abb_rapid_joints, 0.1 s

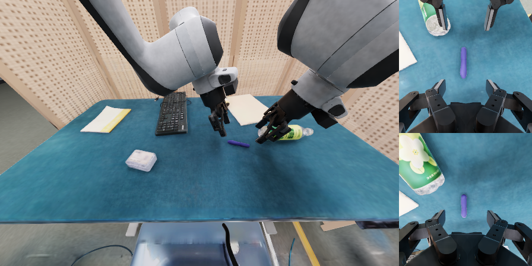R joints 11 7 -7 -148 57 150 12, 444 -177 90, 10 41 -90, -97 25 0, 73. L joints -17 21 -11 -127 -39 147 65, 473 -61 86, -11 -40 -91, -97 24 1, 71. Camera 124 -1 371, 73 8 -67, 8 -100 -2
T_ROB_R: MoveAbsJ [11.3,6.7,-7.2,-147.9,57.2,150.3,12.4], vmax, fine, tool0;
T_ROB_R: g_MoveTo 72.8;
T_ROB_L: MoveAbsJ [-17.0,21.3,-11.2,-126.5,-39.0,146.7,64.7], vmax, fine, tool0;
T_ROB_L: g_MoveTo 70.7;

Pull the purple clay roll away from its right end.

T_ROB_R: MoveAbsJ [11.7,7.7,-7.1,-147.5,57.9,150.8,11.7], vmax, fine, tool0;
T_ROB_R: g_MoveTo 72.9;
T_ROB_L: MoveAbsJ [-16.8,22.3,-11.5,-126.0,-39.7,147.2,65.7], vmax, fine, tool0;
